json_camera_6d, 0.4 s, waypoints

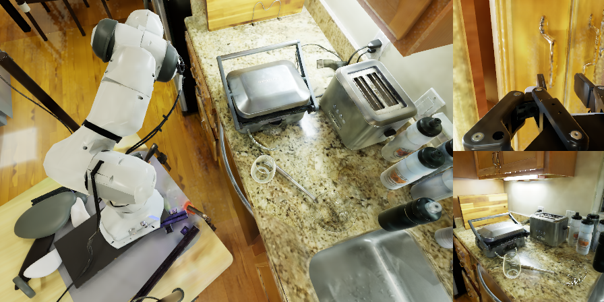R -220 -413 1258, 71 9 70, -64 50 58, 34. Camera 871, 0 -43 -90
{"arm": {"position": [-0.220, -0.413, 1.258], "rotation": [0.302, 0.859, -0.413, -0.637, 0.505, 0.583], "gripper": 0.034}}

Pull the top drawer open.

{"arm": {"position": [-0.217, -0.412, 1.260], "rotation": [0.299, 0.859, -0.416, -0.638, 0.504, 0.582], "gripper": 0.033}}
